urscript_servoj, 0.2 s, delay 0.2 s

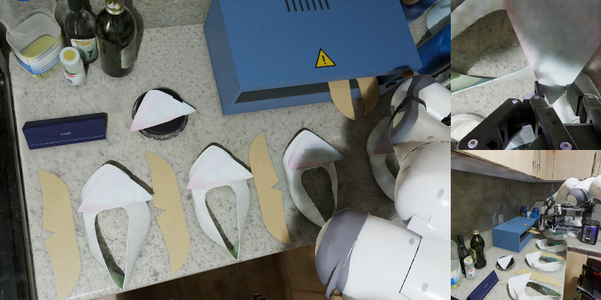R joints -16 58 -34 -74 18 132 60, 572 -525 85, -6 -25 -97, 96 -28 2, 32. Camera 301 203 953, 27 -23 -94, -6 -97 22
servoj([-0.2754, 1.0084, -0.5865, -1.2989, 0.3215, 2.3089, 1.0453])
rq_move(163)

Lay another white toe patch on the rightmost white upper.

servoj([-0.3135, 1.0697, -0.5521, -1.2375, 0.3518, 2.3477, 1.0261])
rq_move(254)
